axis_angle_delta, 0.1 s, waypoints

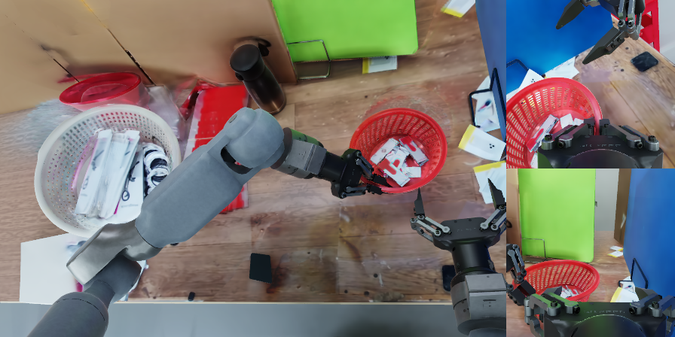R 421 -216 136, 95 15 -28, 16 -99 1, 103. L 430 -110 76, -1 -65 -76, -90 33 -28, 7. Camera 136 -189 859, 37 40 -84, 15 -92 -37

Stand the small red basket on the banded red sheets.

left position: 0.1 -0.1 0.4; rotation: -0.61 -0.55 0.57 0.8; gripper: 0.0
